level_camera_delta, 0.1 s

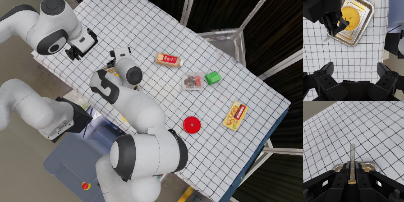R -186 1043 415, -36 78 51, 92 21 32, 8. L -296 887 398, -1 100 1, -67 0 -75, 85. Camera 1202, 0 98 19, 100 0 0

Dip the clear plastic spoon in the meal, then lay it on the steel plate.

R526480459487500495492 L500500500
